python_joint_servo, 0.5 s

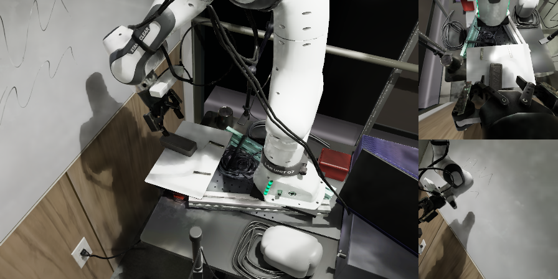R joints -1 8 -1 -136 1 113 2, 353 -11 153, -52 4 -85, 8 100 -1, 88. Camera -34 672 947, 25 -63 -74, -93 -37 0
arm.servo_j([-0.022, 0.144, -0.019, -2.371, 0.010, 1.971, 0.029])
arm.gripper.move(0.088)

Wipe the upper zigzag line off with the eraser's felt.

arm.servo_j([-0.032, 0.259, -0.026, -2.297, 0.032, 1.927, 0.045])
